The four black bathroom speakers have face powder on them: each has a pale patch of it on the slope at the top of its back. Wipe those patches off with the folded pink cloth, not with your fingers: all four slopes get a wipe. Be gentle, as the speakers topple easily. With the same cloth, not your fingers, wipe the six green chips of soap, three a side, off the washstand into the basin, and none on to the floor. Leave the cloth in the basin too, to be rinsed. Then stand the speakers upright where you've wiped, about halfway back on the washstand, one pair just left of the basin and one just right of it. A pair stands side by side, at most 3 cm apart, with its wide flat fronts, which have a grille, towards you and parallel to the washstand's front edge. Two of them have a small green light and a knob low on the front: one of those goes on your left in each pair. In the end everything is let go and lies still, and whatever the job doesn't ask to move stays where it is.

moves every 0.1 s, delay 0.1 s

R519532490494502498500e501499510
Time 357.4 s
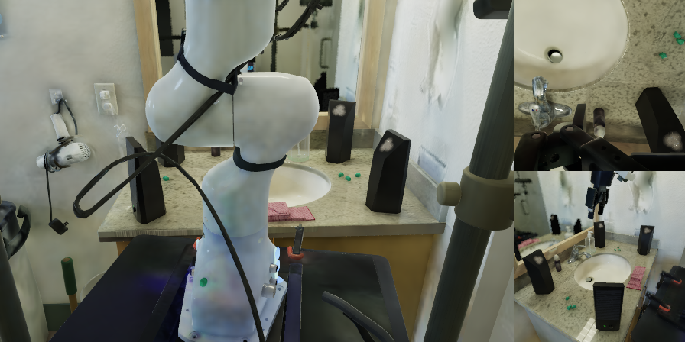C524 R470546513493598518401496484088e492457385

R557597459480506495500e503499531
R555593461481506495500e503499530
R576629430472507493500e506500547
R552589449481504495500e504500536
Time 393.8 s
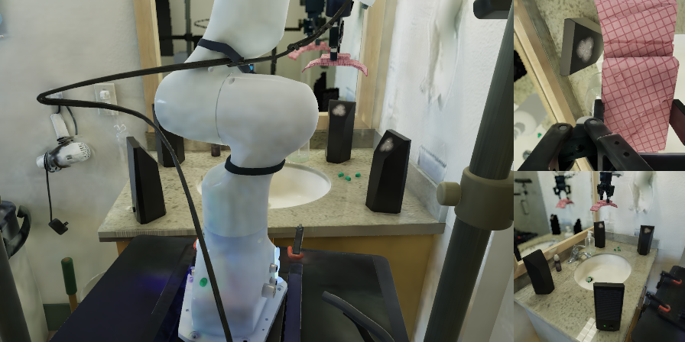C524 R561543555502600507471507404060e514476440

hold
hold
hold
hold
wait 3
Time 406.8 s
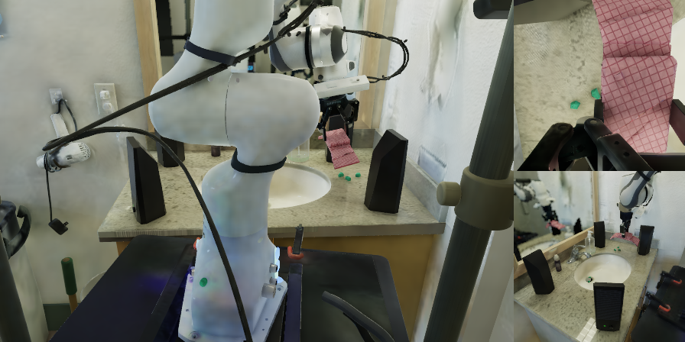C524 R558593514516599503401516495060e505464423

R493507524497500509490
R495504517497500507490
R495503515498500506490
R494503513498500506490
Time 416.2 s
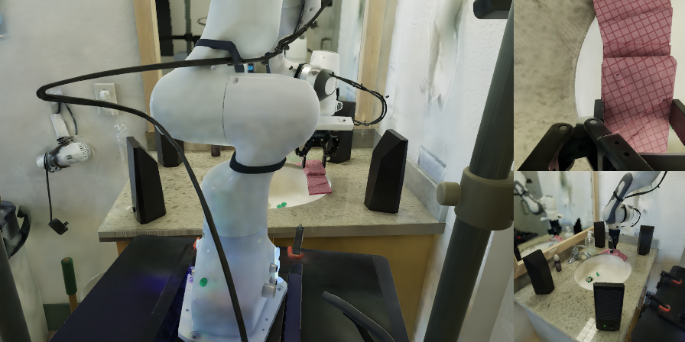C524 R544623528496600499401496488060e509481448

R459525495501473500490
R463526496502473500490
R467529496502472500490
R470533497502472500490
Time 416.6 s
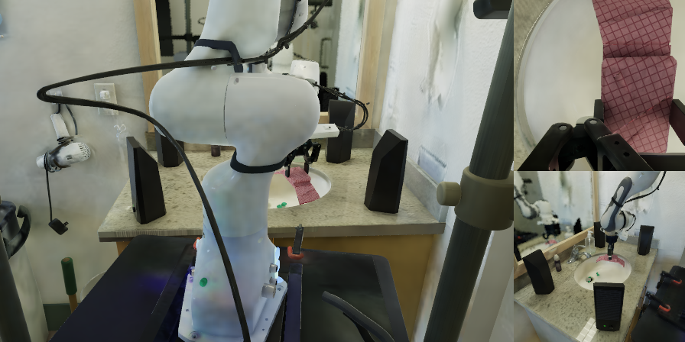C524 R531629526497600499407497464060e506481449

R472536498501472499490
R474539499501471499490
R476540500501471500490
R477541500501471500490
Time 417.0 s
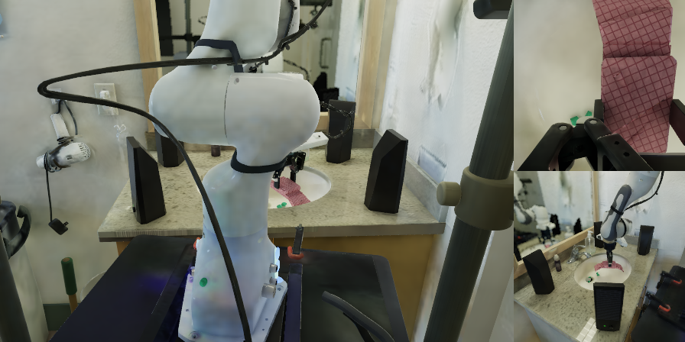C524 R522637523499600499420498440060e505484452

R478542500501471500490
R478542501502471500490
R479541502502473500490
R482540501501476500490
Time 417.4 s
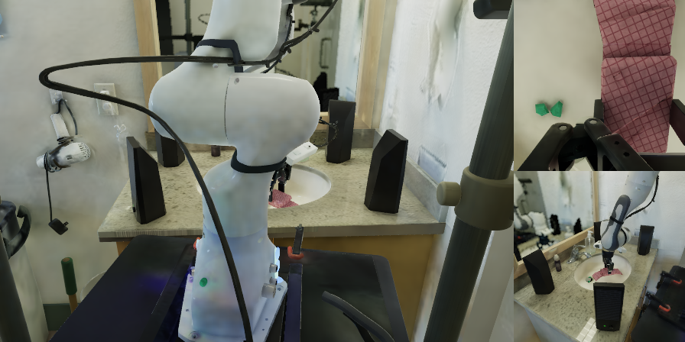C524 R515647522500600499440499420060e504490456

R488536503501483501490
R494532505501489501490
R499523508501494501490
R501517510501496501490
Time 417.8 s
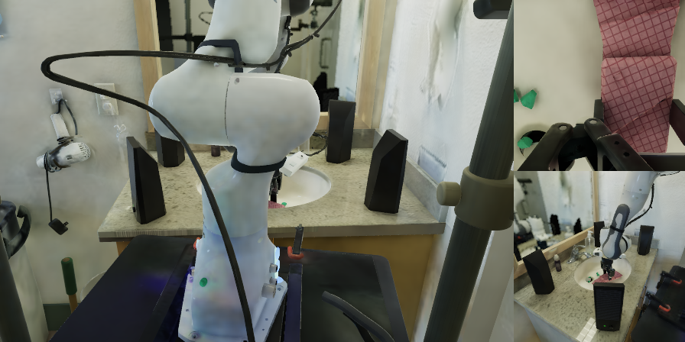C524 R511655520501600499453500412060e504495460

R502512511501497501528
R502509511501497501528
R501509510501498501528
R501509509500498501521
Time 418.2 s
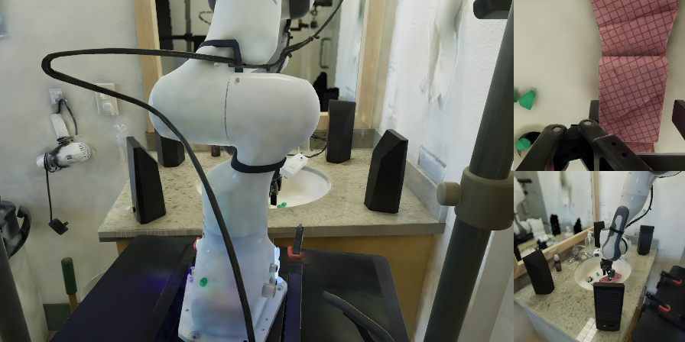C524 R511656521501600500454500411071e504496461

R501509507500498501512
R501508504
R500505502
hold
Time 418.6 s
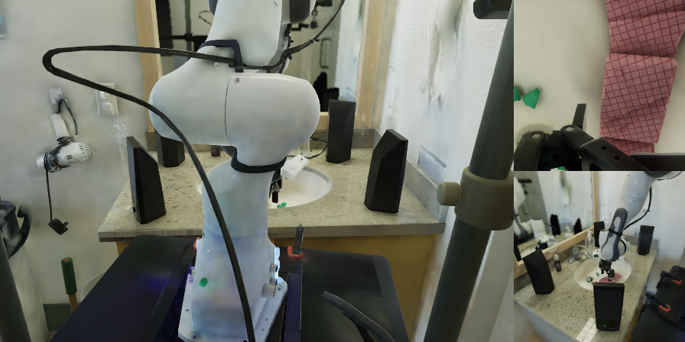C524 R511658522500600500456500410088e504498462

hold
R499497499
R499497499
R499498498
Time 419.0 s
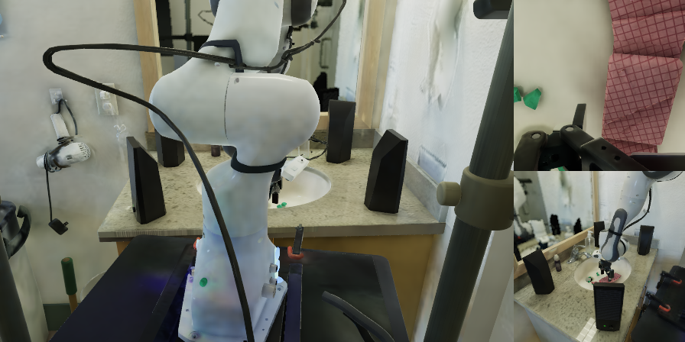C524 R511659523500600500456500410088e505499462

R499498498
R500473498
R500449498
R500426497
R499411492
R498430487
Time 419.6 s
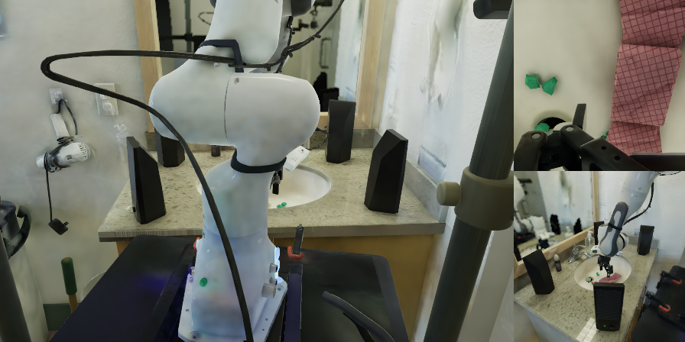C524 R512649526500600501456501410088e504493458

R498432482
R499435480
R503435479498499501500
R507434479499498501500
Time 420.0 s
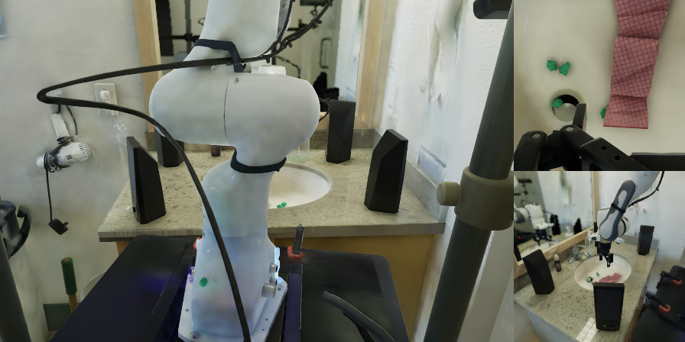C524 R512629526500600501456501410088e503479447

R514440475499496501500
R518447472499495501500
R524458469498494501500
R527466467499493501500
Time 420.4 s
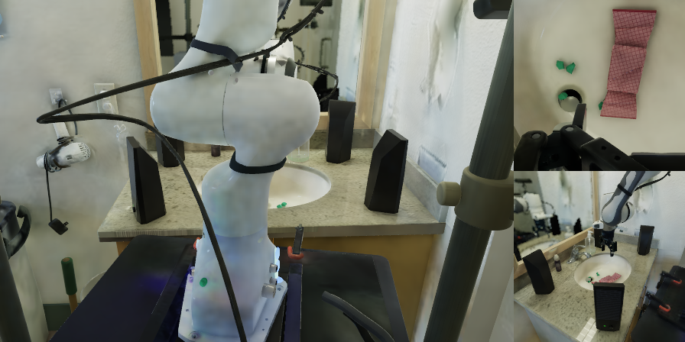C524 R518612523500600501460501408088e503470436

R530473466499492501500
R531476466499491501500
R532477466499490501500
R532477467499490501500
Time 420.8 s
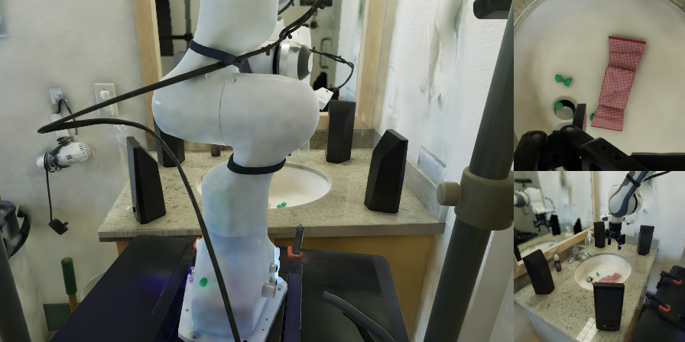C524 R528604517500600501469501405088e504466428

R533477467499490501500
R533477468499491501500
R532477468499491501500
R532478468499491501500
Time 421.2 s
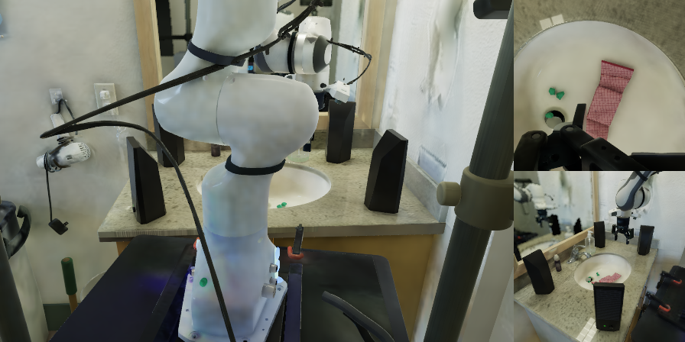C524 R540599510500600500479500402088e506463421

R531478469500490502500
R531478469500490502500
R531478469500490502500
R531478469500491502500
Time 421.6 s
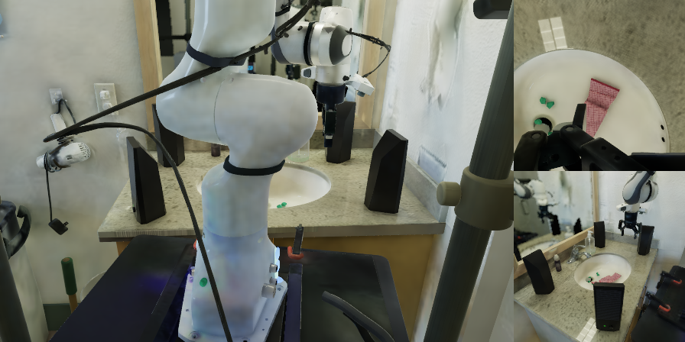C524 R552593503500600500490500401088e506461416

R531478470500491502500
R531478471500491502500
R531478473500490502500
R532478475500490502500
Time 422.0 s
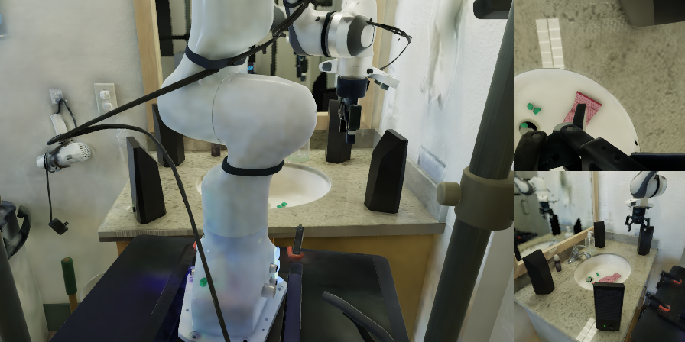C524 R563587495500600500500500400088e506460411

R521483483500493502500
R519484485499494502500
R517486486499494502500
R517486486499495502500
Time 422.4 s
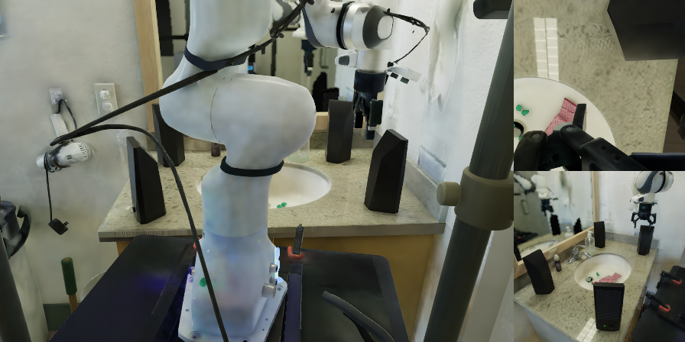C524 R572583489500600500509500400088e507459408

R513489489500497501500
R512489490500497501500
R509490491500497501500
R509490491499497502500
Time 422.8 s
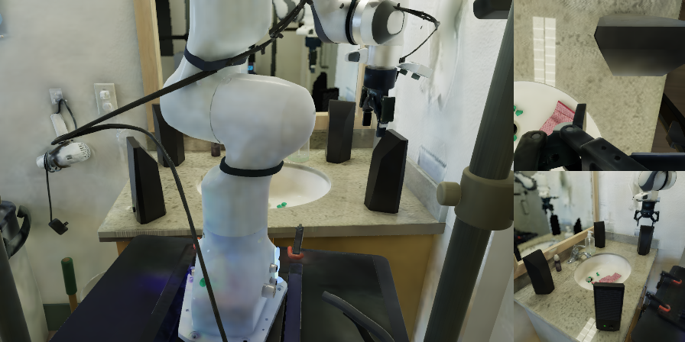C524 R577581487500600500513500401088e507459407

R508491491
R507492491499498502500
R507492492
R506493493500498501500
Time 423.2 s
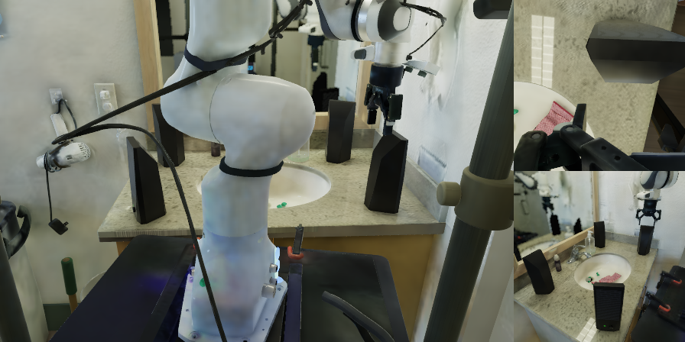C524 R580579485499600500516500401088e508459407

R506493493
R504494494
R502495495
R500495496
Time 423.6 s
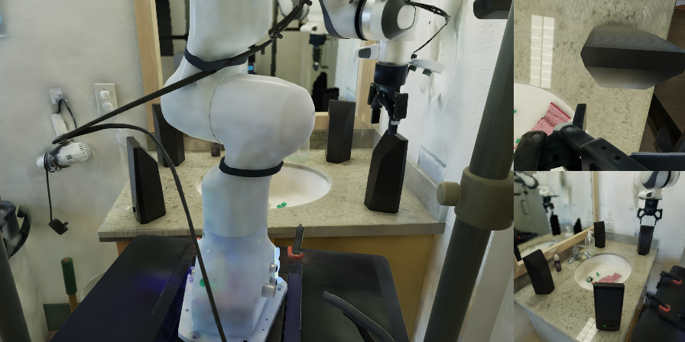C524 R582578484500600500518500402088e508459406

R499496496
R498496496
R498496497
R498497499
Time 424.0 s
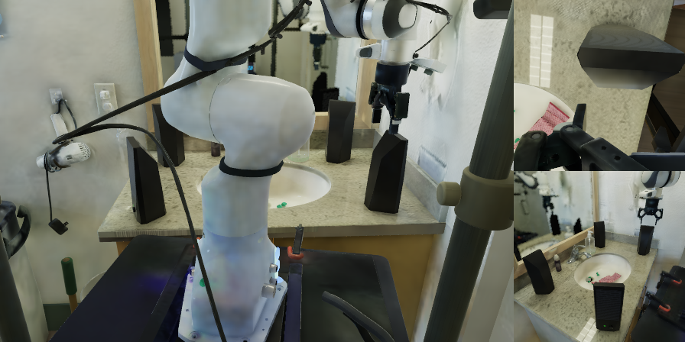C524 R582578483499600500518500402088e508459406

R498498500
R498500501
R498501502
R499501502
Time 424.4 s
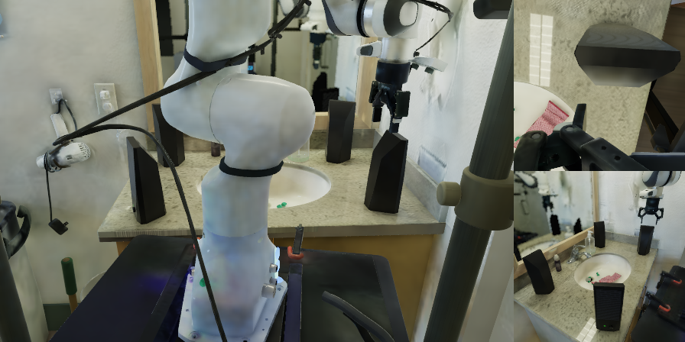C524 R582577483499600500518500402088e507459405

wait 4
R500504500
R500507501
R500510502500501500500
R500511502
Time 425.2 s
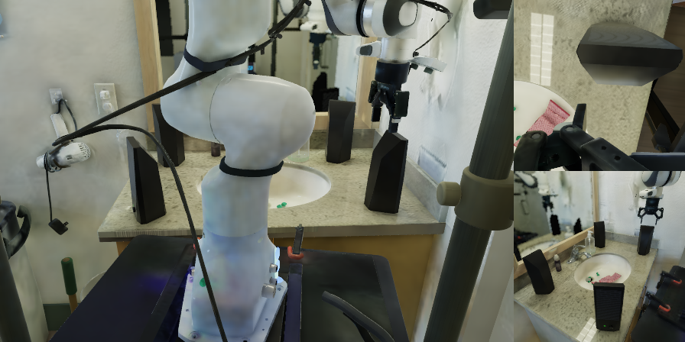C524 R581577483498600500518500402088e508459406

R501513502500502500500
R501514503
R502515504500503499500
R503514504500503499500
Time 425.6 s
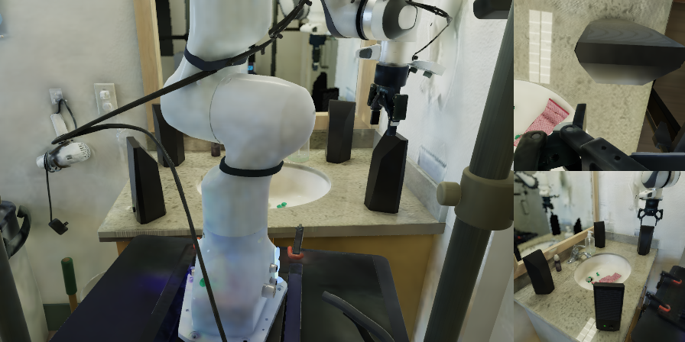C524 R581579483497600499517500401088e508459407

R504515505501503498500
R504515506501504498500
R504515506501504498500
R504514506501504498500
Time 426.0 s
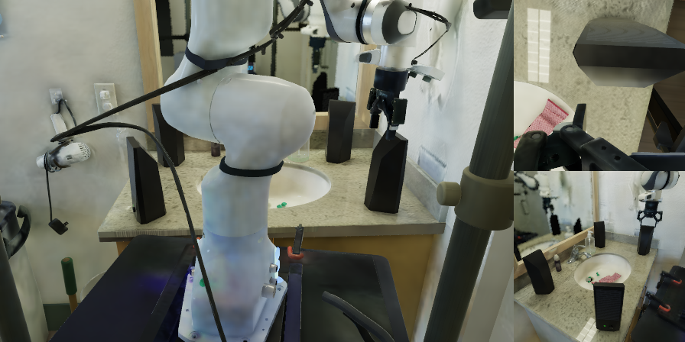C524 R581582483496600499517499401088e509460408

R504514506501504497500
R504515506501504497500
R504515506501504497500
R504515505501504498500
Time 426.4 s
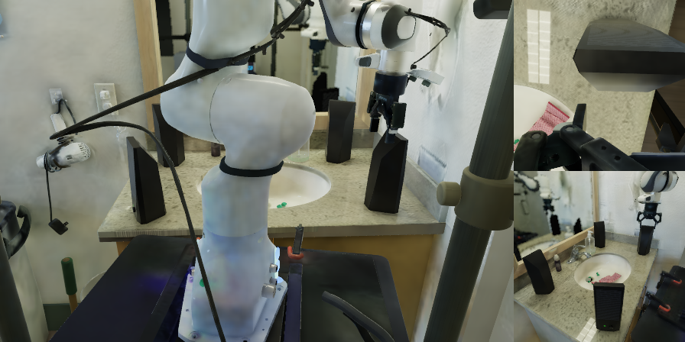C524 R581584483496600498515499401088e510461410

R505515504501504498500
R505515504501503498500
R507515504501503497500
R507514504502503497500
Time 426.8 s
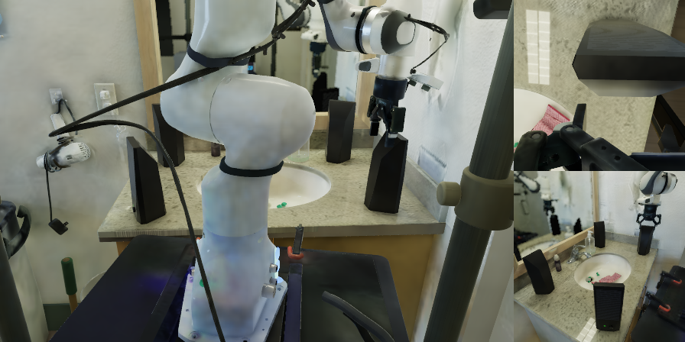C524 R581587484496600498515499401088e511461411

R507514504502503497500
R507514504501503498500
R506515503501502498500
R507514503501502498500
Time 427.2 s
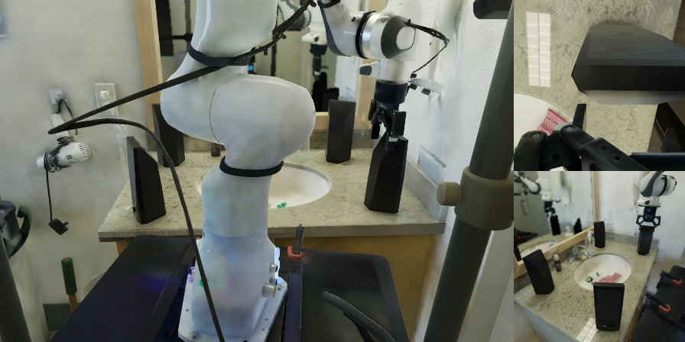C524 R582589484496600498514499401088e512462413

R507511504501502498500
R506509503502502498500
R506506504502501498500
R506505504502501498500
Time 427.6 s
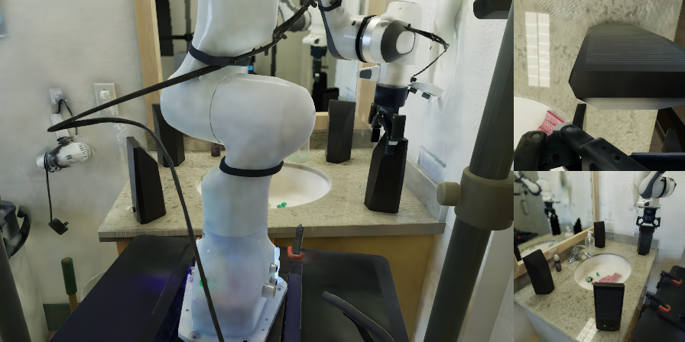C524 R582591484496600498513499401088e513462414

R505505503
R505505503
R504505502
R502504501
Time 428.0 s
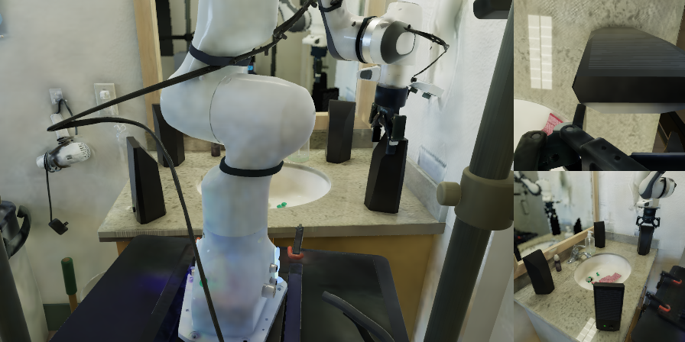C524 R583591485497600500513500401088e513462414

R501503500
hold
hold
R498499500
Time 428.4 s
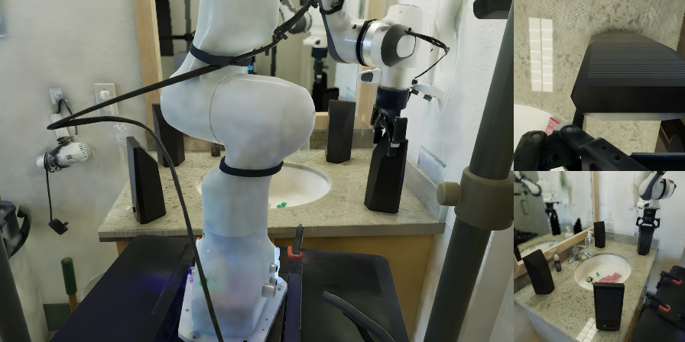C524 R584593485498600500512500401088e514463415

R498499500
R498499500
R498499499
hold
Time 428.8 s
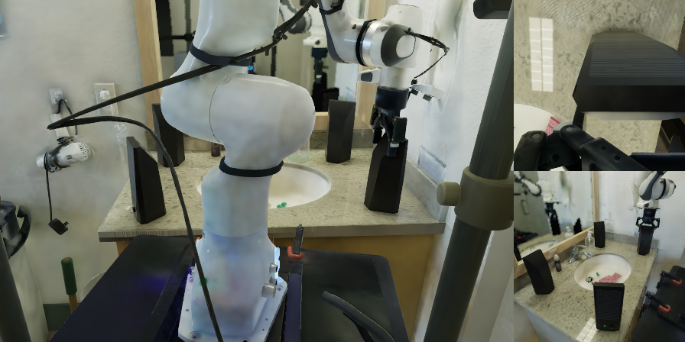C524 R584593485498600500513500401088e514463415

hold
hold
hold
hold
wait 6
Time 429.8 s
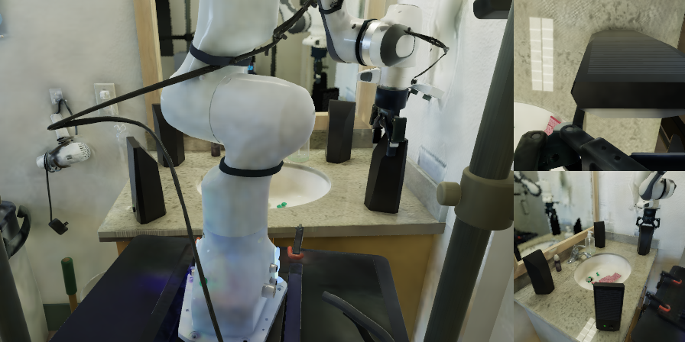C524 R584592485498600500513500401088e514463415

hold
hold
R501500501499500500460
R501500501499500500460
R501500501499500500460
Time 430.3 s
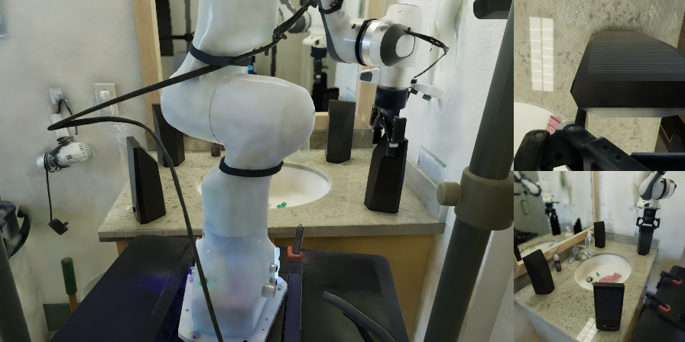C524 R583592485498600500513500401080e514463415

R501500500499500500460
R501500500499500500460
R501500500499500500460
hold
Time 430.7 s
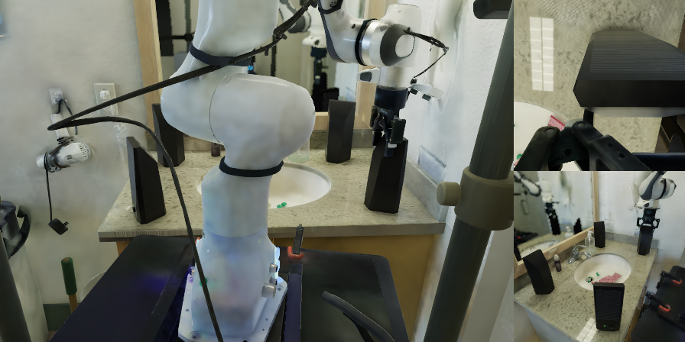C524 R583592485498600500512500401074e514463415

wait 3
R502489502500502500490
R502479503500503500490
R503476512500510500490
R504474521500517499490
R505477529501522499490
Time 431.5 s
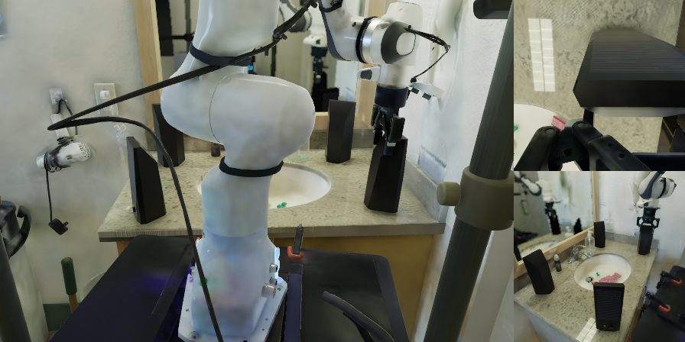C524 R583591485497600499506500400074e514463415

R505482534501524499490
R507487536500526499490
R508492537500526500490
R509494537500527500490
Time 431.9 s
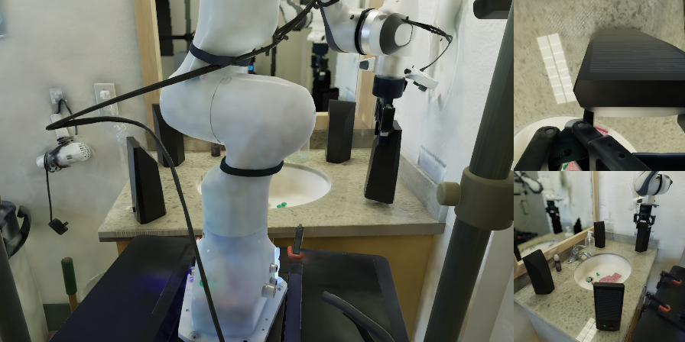C524 R583587493498600500480500402074e514463417

R510494538501527500490
R510493539501527500490
R510492539502527501490
R510492540502528501490
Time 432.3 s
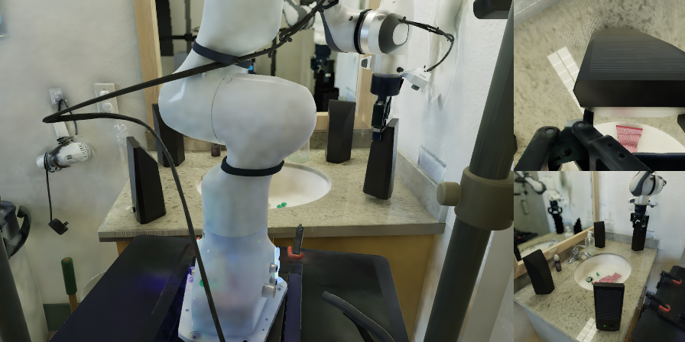C524 R585588501499600500454499411074e516466423

R511492539502528501490
R513492539501528501490
R514492538501528500490
R516492538501527500490
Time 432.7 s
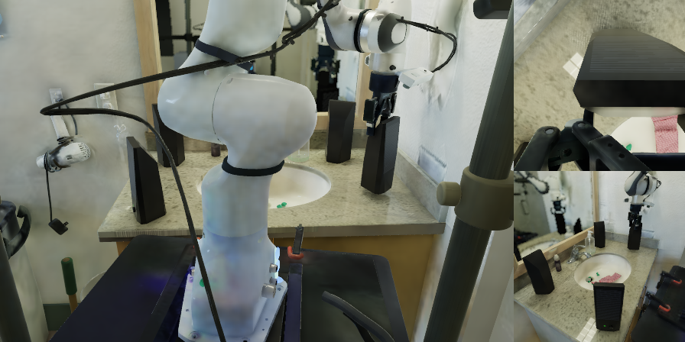C524 R586588510499600500431499428074e518470428

R517492538502527500490
R517492538502527500490
R518493538501528500490
R519495538501528500490
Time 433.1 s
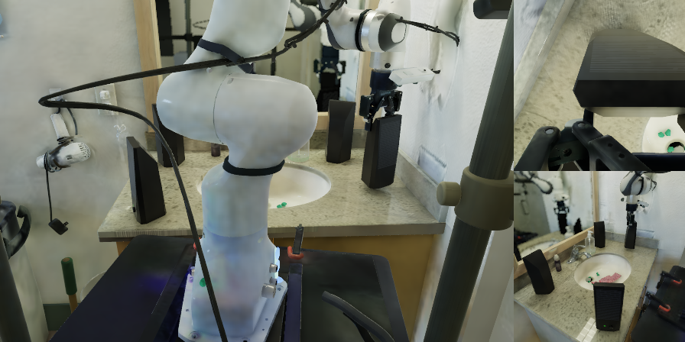C524 R589588519500600501414500450074e520474434

R519496537501526500490
R516496530501519500490
R515497527501516500490
R513497524501515500490
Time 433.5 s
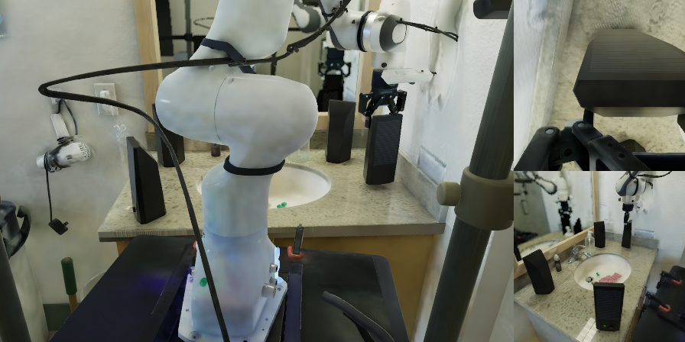C524 R593589527500600501404500473074e522479440

R512496522501514500490
R511495521502512500490
R510494517502509500490
R508495515501506500490
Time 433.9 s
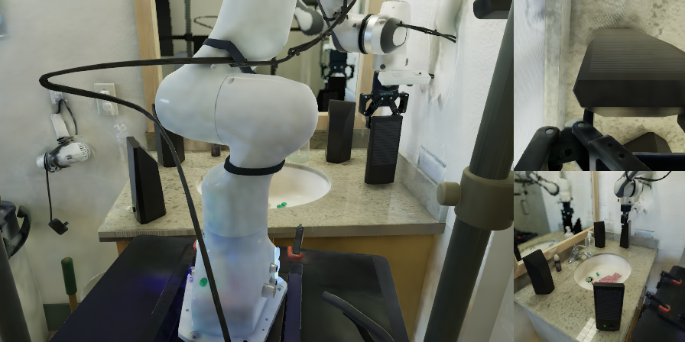C524 R595591531500600501401500486074e523483444

R507496513501505500490
R507497512501505500490
R506498512501505500490
R506496511501503500490
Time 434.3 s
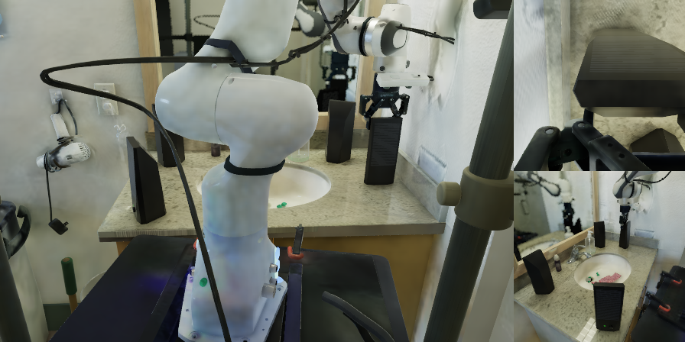C524 R596592533500600501400500492074e524485446

R505496510
R505496509
R505496509
R505496508
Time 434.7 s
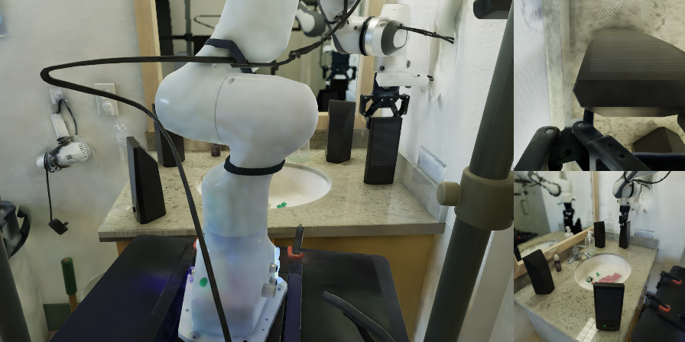C524 R596592533500600500400500494074e524486446

R505496508
R504496507
R503496505
R502496502
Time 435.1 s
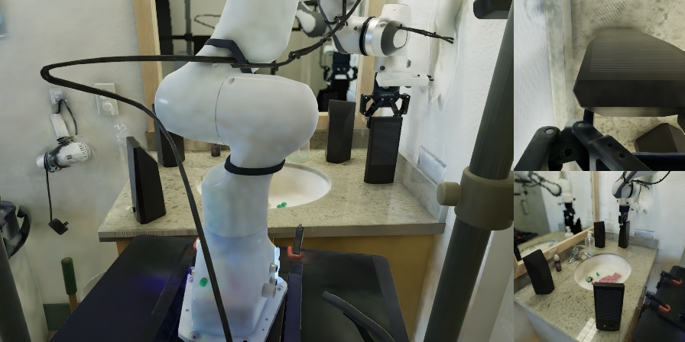C524 R597592535500600501400500495074e524487447

R501496500
R500496498
R499497498
R499498498
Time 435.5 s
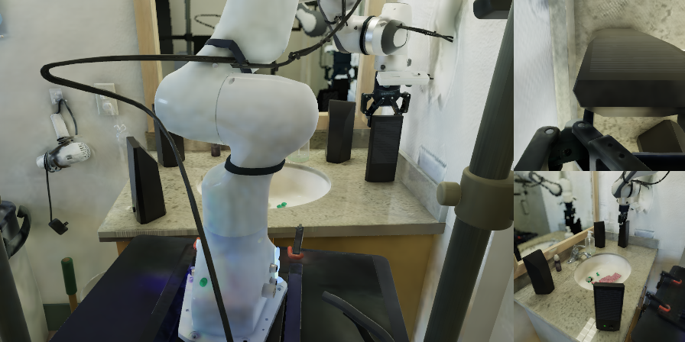C524 R598592536501600502400501495074e524487448

R498499498
R498499498
R499499498
R499503498
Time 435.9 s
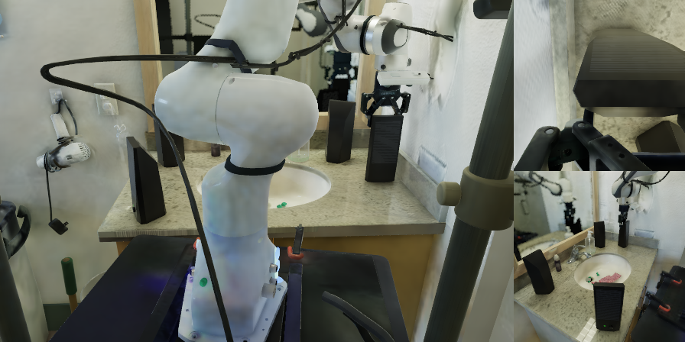C524 R598592536500600502400500494074e524487448

R499507498
R499507498
R499507498
R499506498501500500514
R499505499501500500514
R500504499501500500514
R500504500501500500508
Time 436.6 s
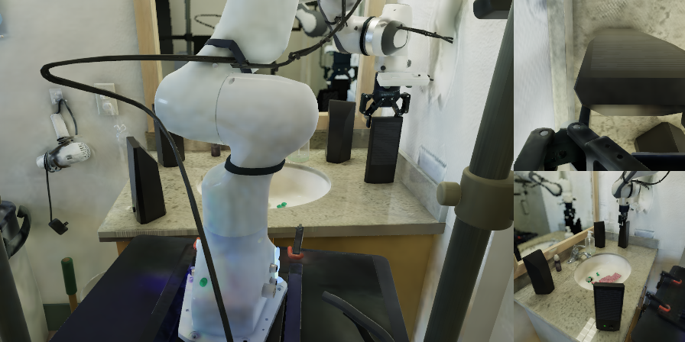C524 R597592535500600501400500493084e524487448

R500505499
R500506499
R499506499
R498505499
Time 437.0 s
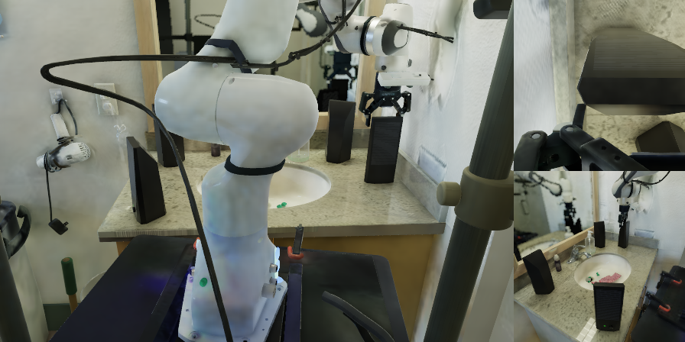C524 R598592535500600502400500494088e524487448

R498503500
R498501501
hold
R500486505
